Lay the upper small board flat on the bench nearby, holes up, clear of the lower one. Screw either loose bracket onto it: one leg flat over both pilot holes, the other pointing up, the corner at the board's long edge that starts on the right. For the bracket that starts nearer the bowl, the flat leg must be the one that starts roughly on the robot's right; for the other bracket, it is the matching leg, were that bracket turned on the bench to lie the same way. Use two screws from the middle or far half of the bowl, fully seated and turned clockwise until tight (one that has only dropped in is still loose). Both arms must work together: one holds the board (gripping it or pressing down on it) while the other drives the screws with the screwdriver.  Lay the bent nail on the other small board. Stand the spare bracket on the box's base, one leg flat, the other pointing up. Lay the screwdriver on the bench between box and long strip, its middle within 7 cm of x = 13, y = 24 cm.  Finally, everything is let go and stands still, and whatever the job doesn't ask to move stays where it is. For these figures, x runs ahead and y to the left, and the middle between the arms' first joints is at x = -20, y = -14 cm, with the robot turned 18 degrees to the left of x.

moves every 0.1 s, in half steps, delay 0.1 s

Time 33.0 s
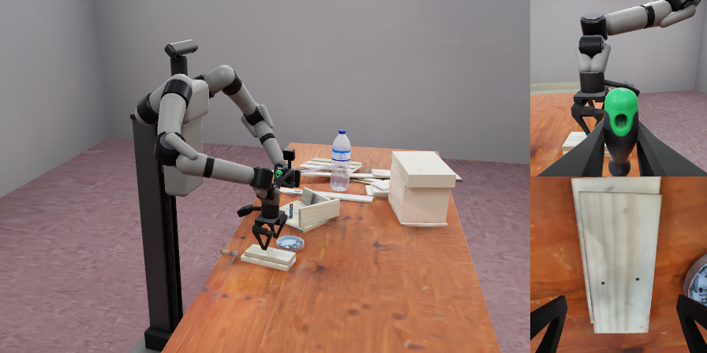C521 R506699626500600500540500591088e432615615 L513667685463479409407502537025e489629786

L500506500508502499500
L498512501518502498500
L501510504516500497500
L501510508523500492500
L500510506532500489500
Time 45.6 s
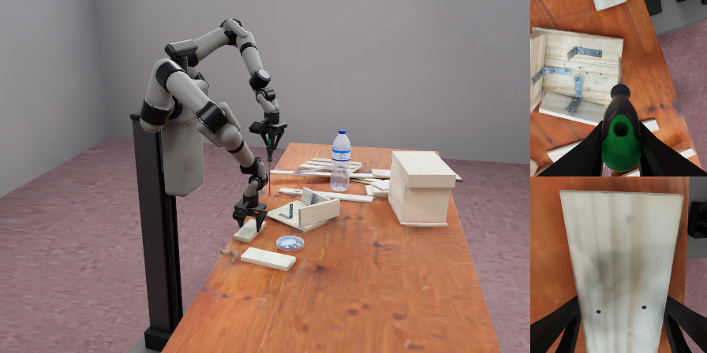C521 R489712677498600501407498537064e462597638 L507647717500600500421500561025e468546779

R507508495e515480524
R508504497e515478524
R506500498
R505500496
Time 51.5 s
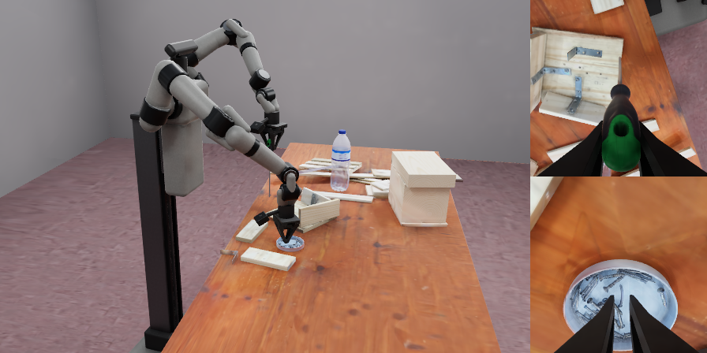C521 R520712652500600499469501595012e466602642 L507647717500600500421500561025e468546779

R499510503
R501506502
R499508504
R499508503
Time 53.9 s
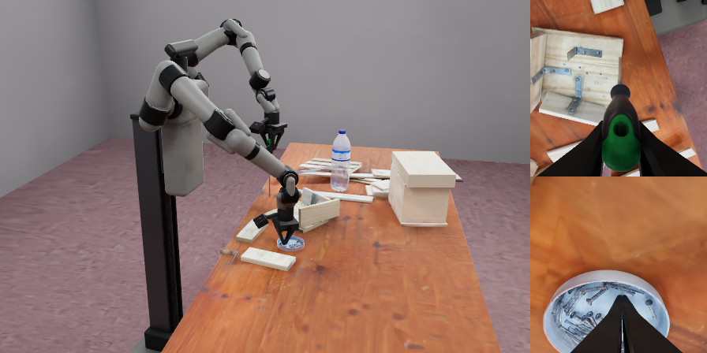C521 R518714655499600502470497595000e466603642 L507647717500600500421500561025e468546779

R480448426493528498500
R471466417493534498500
R478480438495524498500
R476490445497524499500
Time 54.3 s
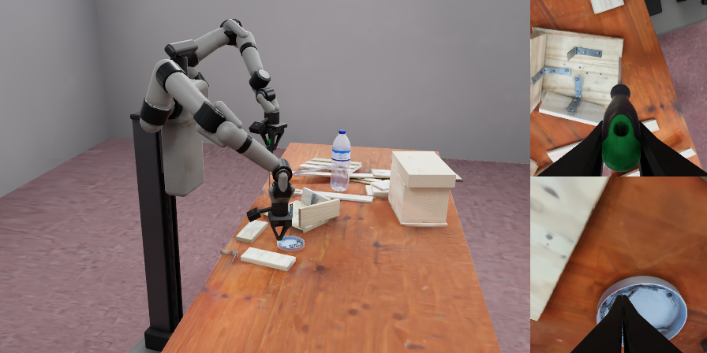C521 R512706642499600501490499599000e459596633 L507647717500600500421500561025e468546779

R475494447497526499500
R476494445497524497500
R478498444495522498500
R483502459496520499500
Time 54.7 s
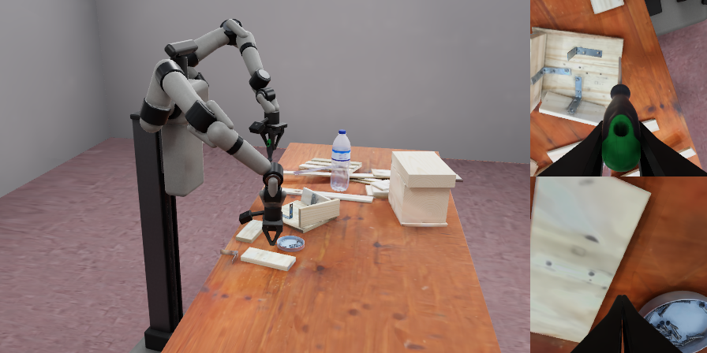C521 R508706636499600502504498600000e455595629 L507647717500600500421500561025e468546779

R488502466497518499500
R490504472497516499500
R492502471497512497500
R499498479497508497500
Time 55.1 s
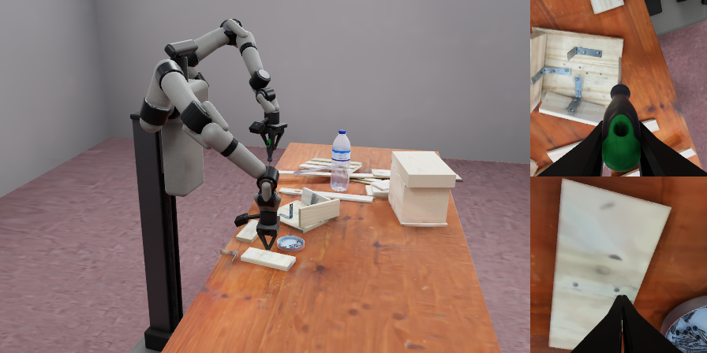C521 R505708631499600501516499599000e452595627 L507647717500600500421500561025e468546779

R498498484497506499500
R500502487
R501502485497506499500
R501502485497506499500
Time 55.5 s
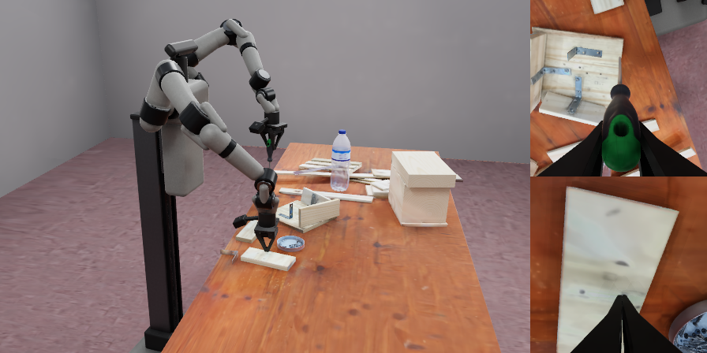C521 R503709630499600502519498598000e451596626 L507647717500600500421500561025e468546779

R502502480495506498500
R502502480495506498500
R501498485
R504496486
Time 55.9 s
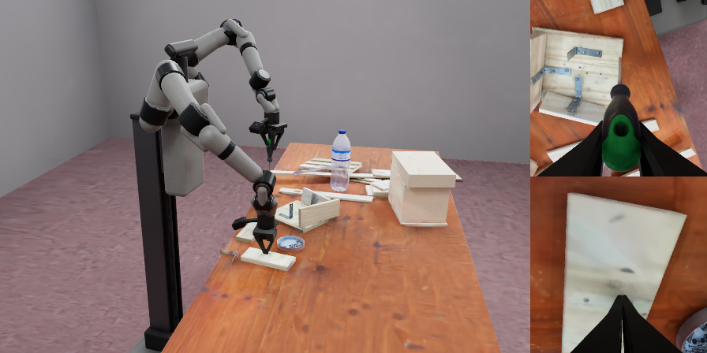C521 R502710629499600502522499598000e451596626 L507647717500600500421500561025e468546779

R506494487
R504494488
R504494488
R506492487
R506494492
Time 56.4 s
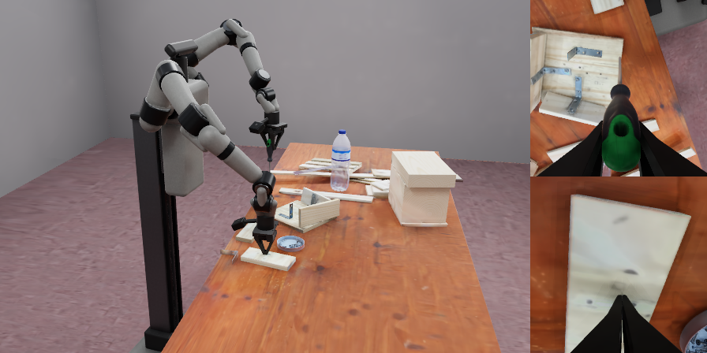C521 R502710628499600501522499598000e450596626 L507647717500600500421500561025e468546779

R502496495
R501498497
hold
R502498499
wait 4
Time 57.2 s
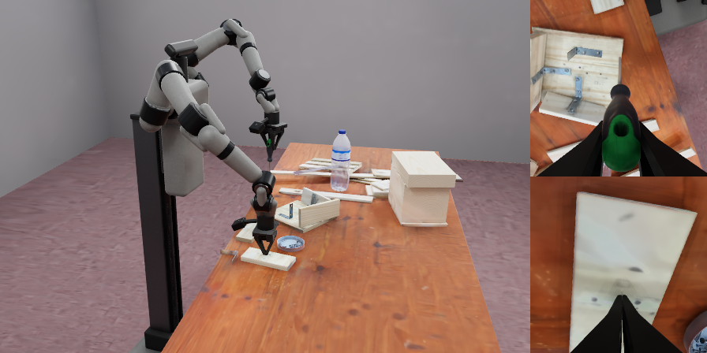C521 R503710628500600500523500597000e450596625 L507647717500600500421500561025e468546779

R500500500500500500518
R500500500500500500518
R500500500500500500514
hold
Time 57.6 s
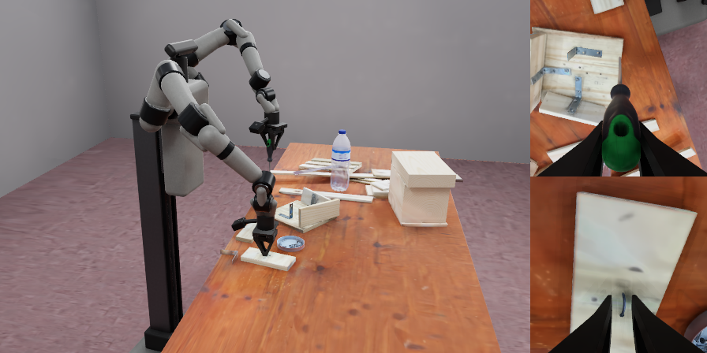C521 R503710628500600500523500597017e450596625 L507647717500600500421500561025e468546779

hold
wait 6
R492490503499500498500
R482478504500500494500
R457472511498500488500
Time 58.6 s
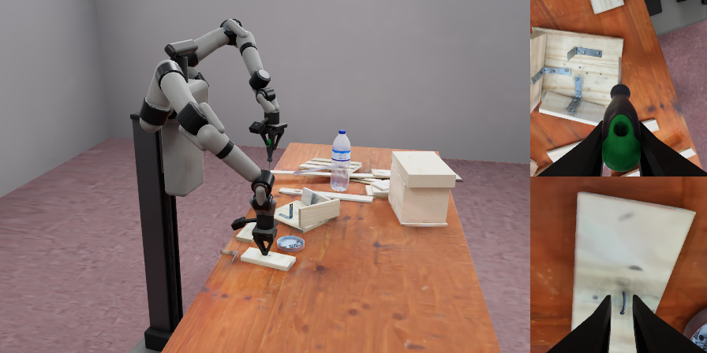C521 R502708629502600500522499597017e447593624 L507647717500600500421500561025e468546779

R440472511494500483500
R445478507495500487500
R451484505497500486500
R446488511496498482500
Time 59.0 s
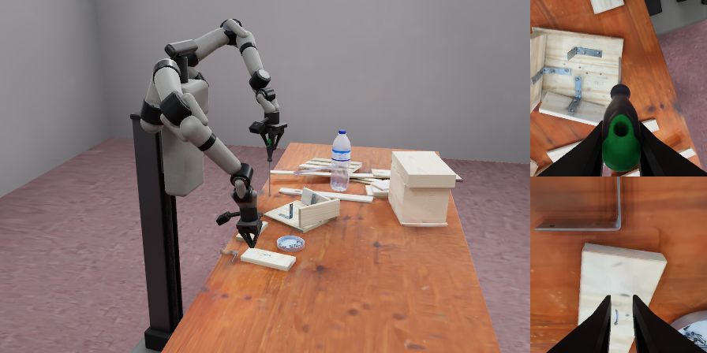C521 R492704631512599498523499597017e437586620 L507647717500600500421500561025e468546779

R438492516497498484500
R446500509495500487500
R458504508496500489500
R469504509497498491500
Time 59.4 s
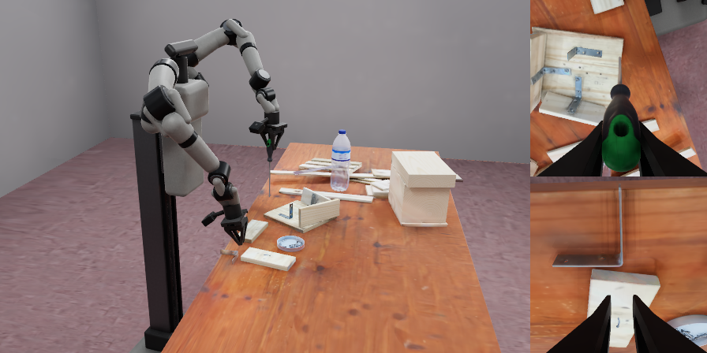C521 R481703634524597495522500597017e426582618 L507647717500600500421500561025e468546779

R475504507497498491500
R475504507499498492500
R479504507
R487504507
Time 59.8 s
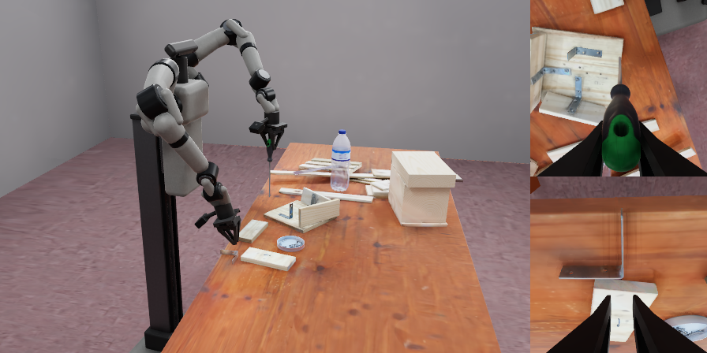C521 R477703634530595493522500598017e422581617 L507647717500600500421500561025e468546779

R491504510501498497500e483510493
R488506508e481512494
R482512504499500498500
R489508504
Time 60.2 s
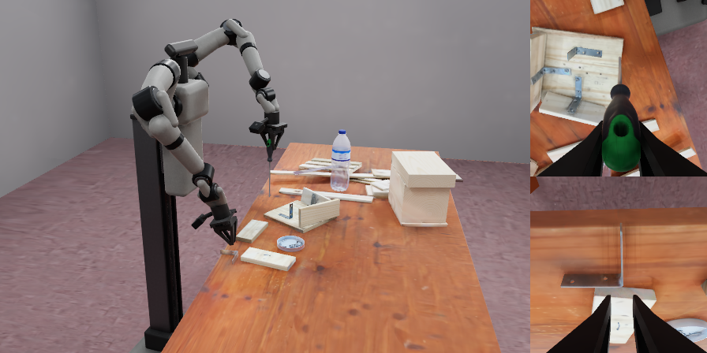C521 R475704634531595493522500598017e419582616 L507647717500600500421500561025e468546779

R489506510501498496500
R488508508
R486508507
R494504506
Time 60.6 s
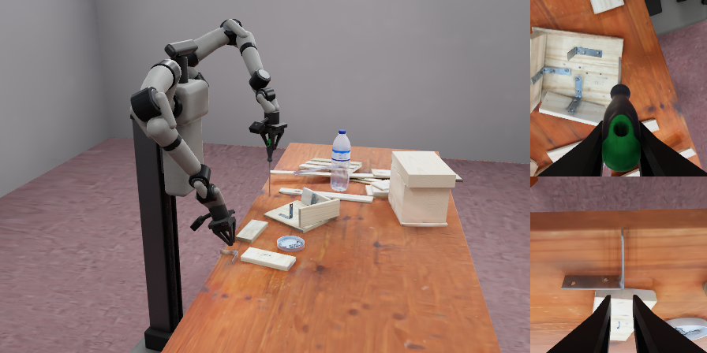C521 R474705635534594492522500598017e418583616 L507647717500600500421500561025e468546779

R498502505
R498502505
R498502505
R498502505
R497502503
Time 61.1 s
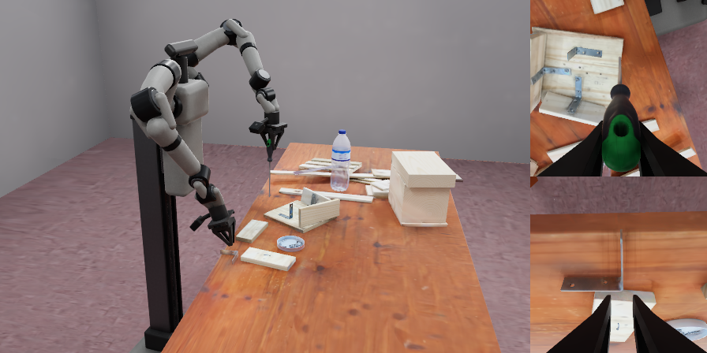C521 R474705635534594493522500598017e419583616 L507647717500600500421500561025e468546779

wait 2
R496512501
R496524501
R496528501
R503522501
